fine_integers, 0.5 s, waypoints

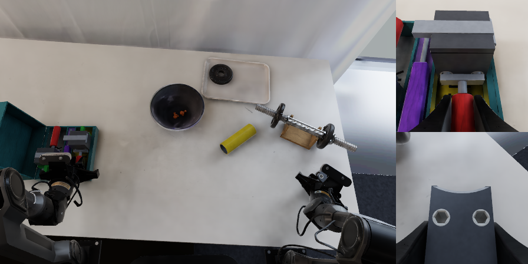R 244 -427 36, 53 -44 -72, -63 -78 1, 53. L 280 353 43, 79 5 -61, 7 -100 1, 20. Camera 17 0 867, 42 -3 -91, 4 -100 5
24422,-42689,3598,25491,-8939,10184,5284,28006,35267,4266,-27967,-998,-13807,1976

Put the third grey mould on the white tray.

24422,-42689,9598,25437,-8798,10328,1206,27806,35259,4266,-28076,-1050,-13703,3452
